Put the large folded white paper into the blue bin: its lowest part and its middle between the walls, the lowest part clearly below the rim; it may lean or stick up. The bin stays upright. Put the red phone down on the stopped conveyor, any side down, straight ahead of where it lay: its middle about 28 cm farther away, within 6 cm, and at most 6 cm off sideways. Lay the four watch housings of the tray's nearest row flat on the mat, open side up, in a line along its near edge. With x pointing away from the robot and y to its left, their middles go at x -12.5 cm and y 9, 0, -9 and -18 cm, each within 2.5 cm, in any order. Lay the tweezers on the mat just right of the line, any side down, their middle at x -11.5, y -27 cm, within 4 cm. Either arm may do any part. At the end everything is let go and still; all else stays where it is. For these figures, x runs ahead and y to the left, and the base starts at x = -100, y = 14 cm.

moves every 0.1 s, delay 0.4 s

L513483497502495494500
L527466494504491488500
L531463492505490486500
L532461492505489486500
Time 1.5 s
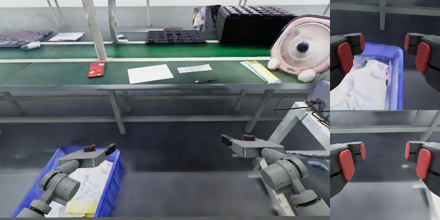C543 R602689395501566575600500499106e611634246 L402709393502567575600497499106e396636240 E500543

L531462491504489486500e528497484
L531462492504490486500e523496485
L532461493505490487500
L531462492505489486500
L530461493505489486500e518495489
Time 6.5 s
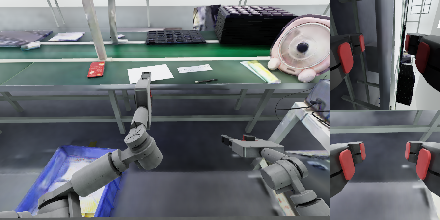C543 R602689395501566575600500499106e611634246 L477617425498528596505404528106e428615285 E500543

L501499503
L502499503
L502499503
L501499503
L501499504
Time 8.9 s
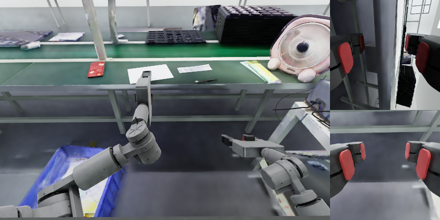C543 R602689395501566575600500499106e611634246 L477619430498528596504404528106e427613288 E500543

L500504500
L500504500
L500504500
L500503500
L500503500e504502495
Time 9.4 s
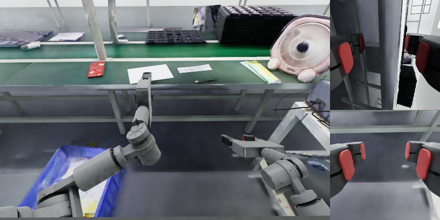C543 R602689395501566575600500499106e611634246 L477621430498528596504404528106e427613287 E500543

L500504500e504502495
L501504499
L500504500
L500504500
L501503500
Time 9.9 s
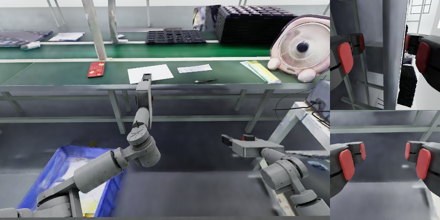C543 R602689395501566575600500499106e611634246 L477623430498528596504404528106e427614286 E500543

L500504500
L500500500
L500500500
hold
hold
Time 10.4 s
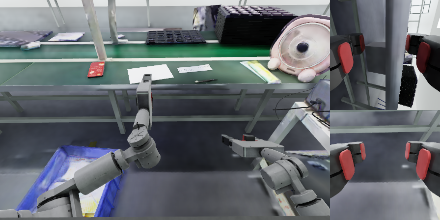C543 R602689395501566575600500499106e611634246 L477623430498527596504404527106e427615285 E500543

L500501496
L501502492
L500502493
L500501493
L500501493
L500501493e504505491
L500500494e504505491
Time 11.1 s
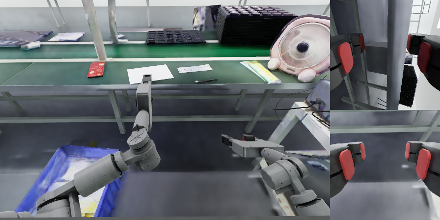C543 R602689395501566575600500499106e611634246 L478624428498527596504404527106e427616284 E500543

L500500495
L500500495
L500501496
L500501497
L500501496
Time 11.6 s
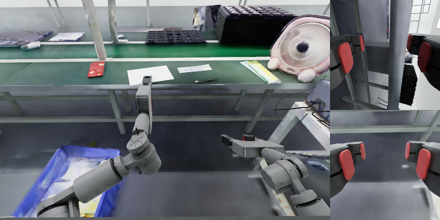C543 R602689395501566575600500499106e611634246 L478624425498527596504404527106e428618281 E500543

L500500496
L500500496
L500501496
L500501496
L500500496
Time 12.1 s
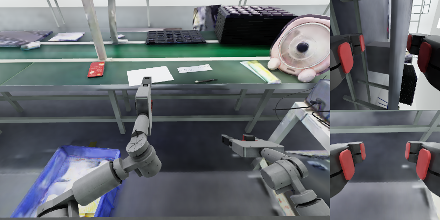C543 R602689395501566575600500499106e611634246 L477624423498527596504404527106e428619280 E500543

L500500496
L500501496
L500501496
L500500498
hold
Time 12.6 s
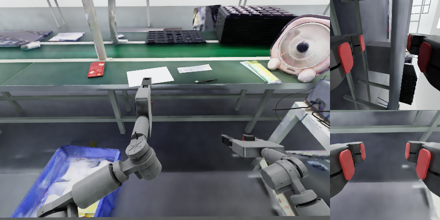C543 R602689395501566575600500499106e611634246 L478624421498527596504404527106e427620279 E500543

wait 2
L499491505
L498482511
L498487512
L499496510
L499499508
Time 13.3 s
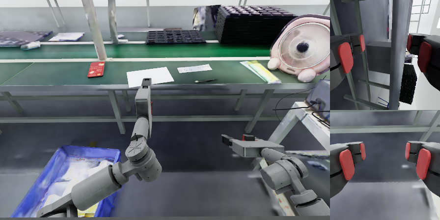C543 R602689395501566575600500499106e611634246 L478624420498528596505404528106e427620279 E500543

L499499507
L499498506
L499498506
L499499505
L499500504
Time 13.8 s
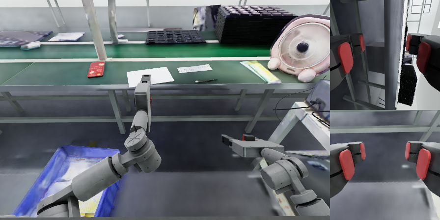C543 R602689395501566575600500499106e611634246 L477621425498528596505404528106e428617283 E500543

L499499504
L500499504
L500499504
L499499504
L499499504
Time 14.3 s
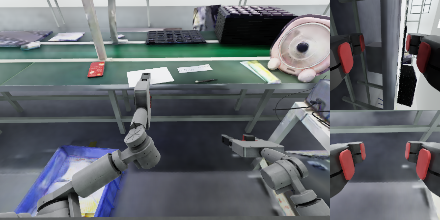C543 R602689395501566575600500499106e611634246 L476620428498528596505404528106e427616284 E500543

L500499504
L500499504
L499499504
L499499504
L500499504
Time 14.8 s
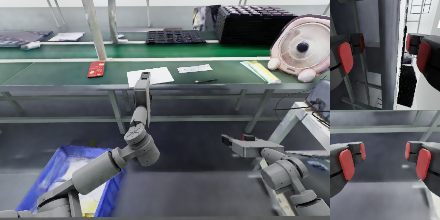C543 R602689395501566575600500499106e611634246 L475620430498528596505404528106e427615285 E500543

L500500503500499499500
hold
hold
hold
hold
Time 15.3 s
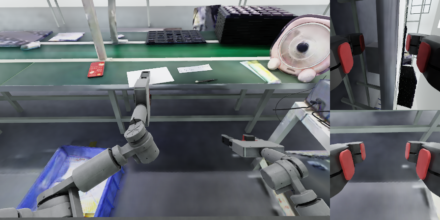C543 R602689395501566575600500499106e611634246 L475620432497528596504404528106e427614286 E500543

L500501500
L500503500
L500504500
L499504501
L500503501
L500504500
L500504500
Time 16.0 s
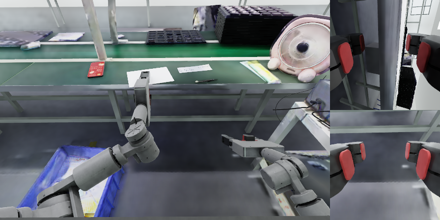C543 R602689395501566575600500499106e611634246 L475621432497528596503404528106e427614287 E500543

L499504500
L499504500
L500504500
L500504500
L500504500
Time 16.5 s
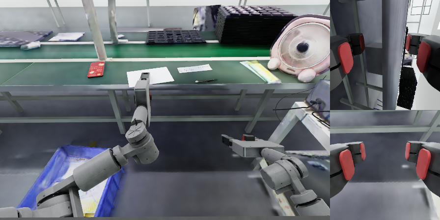C543 R602689395501566575600500499106e611634246 L475623432497528596503404528106e427614287 E500543

L500504500
L500504500
L500500500
L500500500
hold
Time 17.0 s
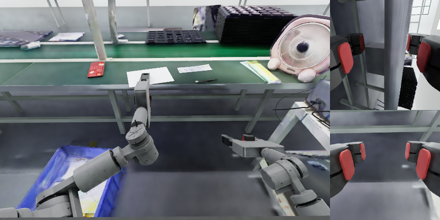C543 R602689395501566575600500499106e611634246 L475624432497527596504404527106e426614286 E500543

hold
L500501496
L500501492
L500501491
L500501491
L500502491
L500501493
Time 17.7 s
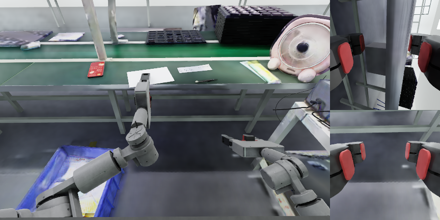C543 R602689395501566575600500499106e611634246 L475624431497527596504404527106e426615285 E500543

L500500494
L500500494e503505492
L500501494e503505491
L500501494
L500500495
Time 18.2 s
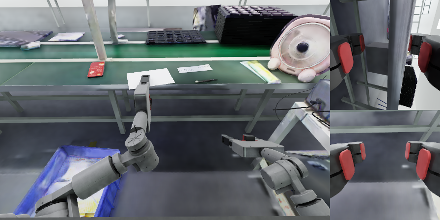C543 R602689395501566575600500499106e611634246 L475624427497527596504404527106e426617283 E500543

L500500496
L500501497
L500501497
L500500496
L500500496
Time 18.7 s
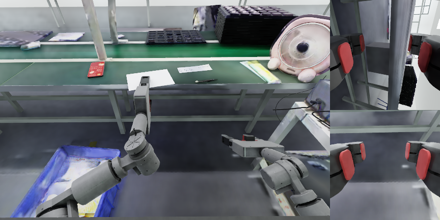C543 R602689395501566575600500499106e611634246 L475624424497527596504404527106e427619280 E500543

L500501496
L500501496
L499501496
L500500496
L500500496
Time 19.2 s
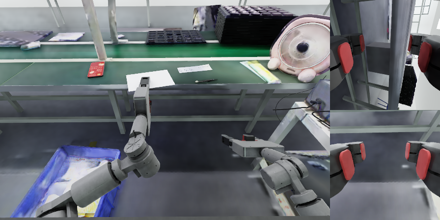C543 R602689395501566575600500499106e611634246 L475624422497527596504404527106e427620279 E500543

L500500497
hold
hold
hold
hold
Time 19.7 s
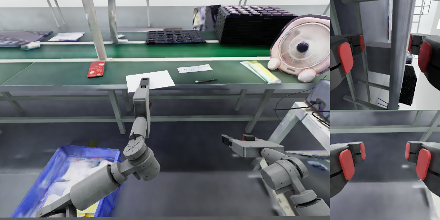C543 R602689395501566575600500499106e611634246 L475624420497527596504404527106e427620278 E500543

L500492500
L500483500
L501478497
L502476494
L503476493
L503476492
L501485496500500500460
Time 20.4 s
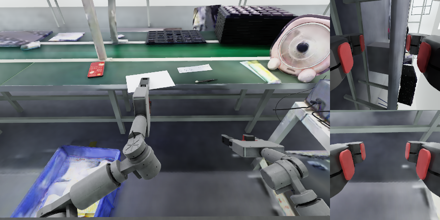C543 R602689395501566575600500499106e611634246 L475622420497528596503404529106e428620279 E500543

L500496500500500500460
L500500500500500500460
L500500500500500500460
L500499500500500500481
L500499500500500500479
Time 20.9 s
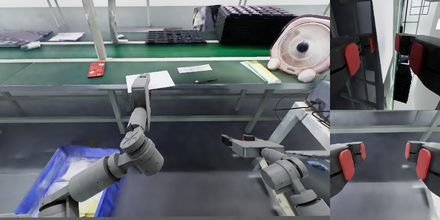C543 R602689395501566575600500499106e611634246 L477610417497527596503404528069e429616284 E500543

hold
hold
hold
hold
hold
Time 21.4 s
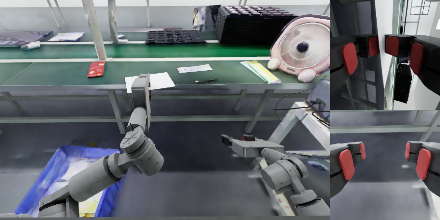C543 R602689395501566575600500499106e611634246 L477610417497528596503404528002e429616284 E500543

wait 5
L502501496500501501499e499503497
L505503485499503501499e498510488
L506505472499506501499e497518477
L505507462498508501499e496523468
L501508458497508500499e497523463
L494508458497507499499e497521461
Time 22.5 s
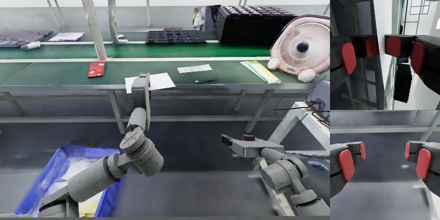C543 R602689395501566575600500499106e611634246 L477610415498528596504404528002e428617282 E500543

L489508462497506500499e497517462
L488506470497504500499e499512469
L491506481498502500499e499507480
L496502493e499503492
hold
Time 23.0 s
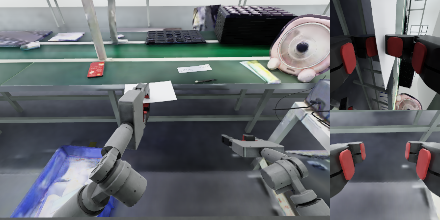C543 R602689395501566575600500499106e611634246 L476613394512532594509405531002e427627265 E500543

hold
hold
hold
hold
hold
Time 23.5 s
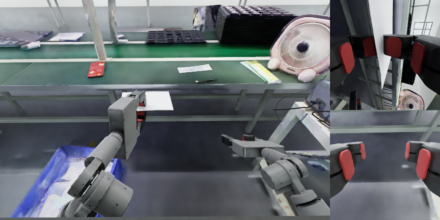C543 R602689395501566575600500499106e611634246 L474616389513535593510406533001e426630258 E500543

L492514501498499499500e495502497
L471549502493495499500e483509489
L443590500487490499500e468514478
L416620491483485498500e455516468
L392632478483482498500e445514461
L430579483490489500500e465507474
L424570476491488501500e466503475
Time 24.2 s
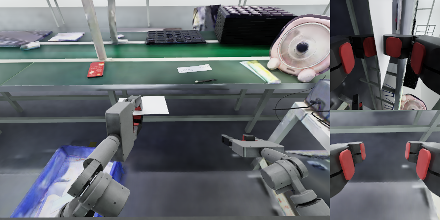C543 R603689395501566575600500499106e611634246 L462634389508542590506409542001e419633253 E500543

L392585465490483499500e453500466
L377582456490481501500e450496464
L403556462493485501500e462493473
L440529477496491501500e477495484
L477510491499497500500e491498494
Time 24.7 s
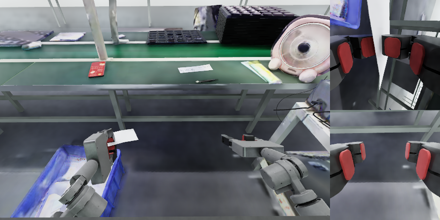C543 R603689395501566575600500499106e611634246 L411687376483563576489422561001e398637238 E500543

L497502498
hold
hold
hold
L496511496498500500500e497499499
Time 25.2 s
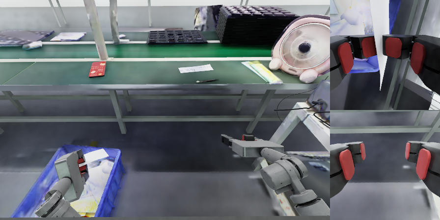C543 R602689395501566575600500499106e611634246 L383702366473567569480425564001e384635227 E500543

L484538483494501499500e486495491
L470562467491502497500e475491483
L458570457489501496500e470487479
L456560457491499496500e472487483
L470537470494498497500e482490489
L488514488e493496496
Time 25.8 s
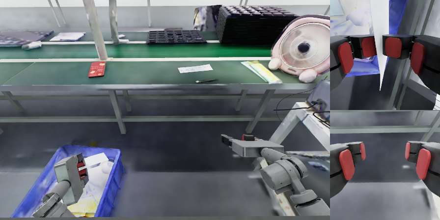C543 R603689395501566575600500499106e611634246 L378716360476572565480431569001e380633225 E500543

L499502499
hold
hold
hold
hold
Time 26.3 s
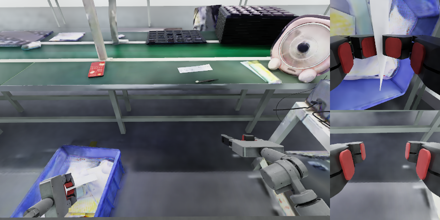C543 R602689396501566575600500499106e611634246 L364734345477579556475439575001e371629219 E500543

L500500500500500500540
L500500500500500500540
L500500500500500500540
L499500500500500500540
L500500500500500500540
L500500500500500500533
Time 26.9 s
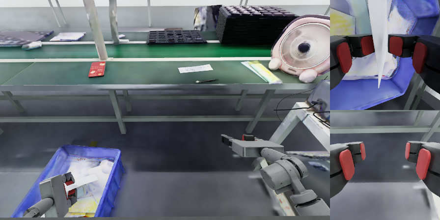C543 R602689395501566575600500499106e611634246 L364734346477579556475439575024e371629219 E500543

L499500500500500500532
L500500499500500500508
hold
hold
hold
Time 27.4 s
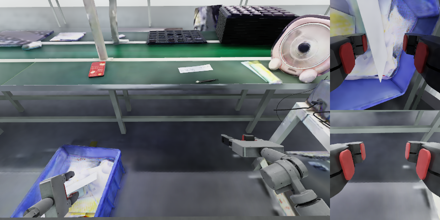C543 R602689395501566575600500499106e611634246 L364734346477579557475439575102e371629219 E500543

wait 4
R494494494497506503500
R487489487493512506500
R485487485492514506500e480497526
R483486486492514506500e482494530
R485487486492514506500
R486487485492514506500
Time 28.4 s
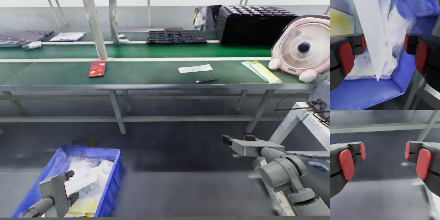C543 R602688393504568573600502492106e608634248 L364733346477579557475439575106e371629219 E500543

R485487485492514507500
R484487485492514507500e488485534
R485486486493514506500e494483535
R486486485492514506500
R485487485492514507500
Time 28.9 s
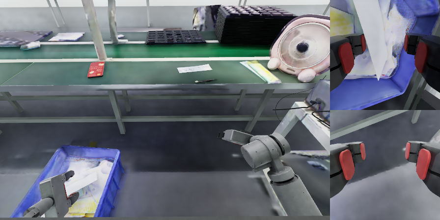C543 R592680385513580558592512463106e593629265 L364733346477579557475439575106e371629219 E500543

R484486485492514507500
R483486486492514506500e493476531
R483485486493514506500e499475530
R484486485493513507500
R485486486492514507500
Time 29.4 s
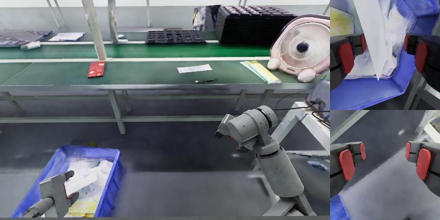C543 R585673378516588544579515440106e585620280 L364733346477579557475439575106e371629219 E500543

R484486486492514507500
R484486486492514506500e500475521
R484485486492514506500e504474521
R483486486493513507500
R485486486493514507500
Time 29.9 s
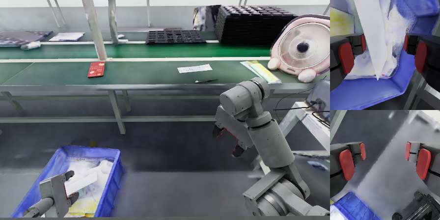C543 R577666370514595526558514420106e580607294 L364733346477579557475439575106e371629219 E500543

R485487485492514507500
R485486486492514506500e507477515
R485486486492514506500e510479514
R490492492496507504500
R498498498
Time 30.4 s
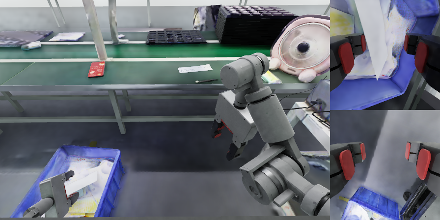C543 R568659361505600508531506405106e578594303 L364733346477579557475439575106e371629219 E500543

hold
hold
hold
R500477500 L500477501
R501455498504500501500 L500454500
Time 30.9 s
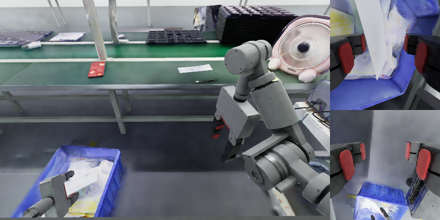C543 R563655358500600501519501402106e580587307 L364733346477579557475439575106e371628219 E500543

R500467500499500500500e516470505 L499468499e516478492
R501468499501500500500e512472503 L500468500e521480491
R498476499499500501500 L500476499
R500489501496500499500 L502492498
R500475500500500500500 L500475500
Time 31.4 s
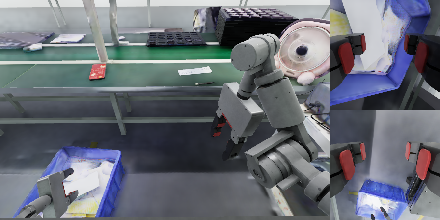C542 R564647355500600503519503402106e582583305 L364723347477578558476438574106e371625217 E500543

R499474501499500500500 L500475501e512477496
R500467500502500500500 L500467500e511476495
R500474501498500500500 L501475499
R500468499501500501500 L500468499
R500475500500500500500 L500474501
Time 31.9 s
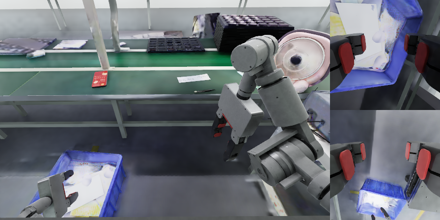C542 R564648360500600502519502402106e585583311 L364725349477578558475438575106e376627218 E500543

R500488502497500499500 L500491499
R500475500500500500500 L500475500
R500474501499500500500 L501474500e506476497
R501468499501500500500 L499467500e504475497
R499475500498500499500 L501475501
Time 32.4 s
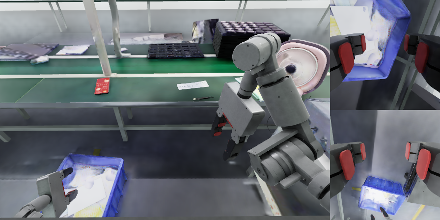C543 R563651354500600501518501402106e583585305 L363729345478579557476438575106e377630214 E500543

R500468500501500500500 L500468500
R500475500500500500500 L500475500
R500489501497500499500 L500492499
R500475500500501500500 L500475500
R500474501499500500500e504474501 L501474501
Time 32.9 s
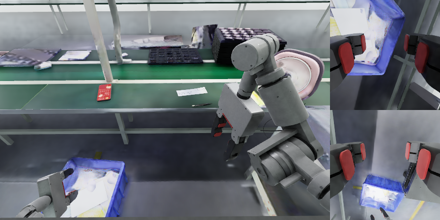C543 R565647356499600503519503402106e586583307 L365725344477579556475439575106e381628214 E500543

R501468499501500500500 L500467501
R498475500498500500500 L500474501
R500468500501500500500 L500468499
R500474502498500500500 L501474501
R501468500501500500500 L500468499
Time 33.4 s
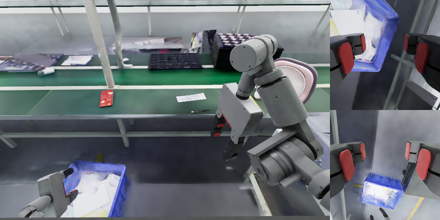C543 R563648356499600502520502402106e584583307 L364726345477579556474439575106e380629215 E500543

R500475500500500500500 L500476500
R500488501496500499500 L499492500
R499475500500500500500 L500475500
R499475501499500500500 L500475500
R501467500501500500500 L500466500
